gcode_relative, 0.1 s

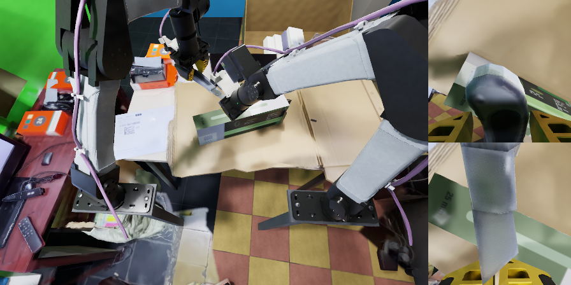R 290 -14 208, 32 34 -89, 71 -70 -1, 0. L 391 97 251, -8 -8 -99, 77 -64 -1, 38. Camera -84 -2 742, 43 5 -90, 5 -100 -3

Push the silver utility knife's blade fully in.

T1 G91 G1 X0.9 Y1.5 Z-0.3 A0.0 B0.1 C-0.1 S0.0
T2 G91 G1 X0.4 Y0.3 Z0.1 A0.0 B0.1 C0.2 S15.4
